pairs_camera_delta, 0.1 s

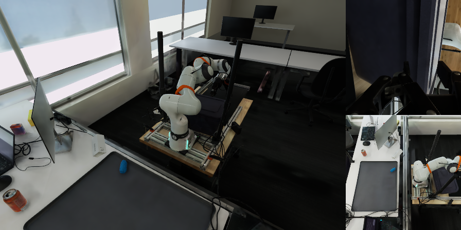R 324 -169 1528, -48 78 -40, -18 -54 -82, 44. Camera 951, 0 -82 -58

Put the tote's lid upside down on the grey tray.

position x=-1 y=+1 z=-1 rotation rx=+0.0 ry=-0.2 rz=+0.2 grip=+1
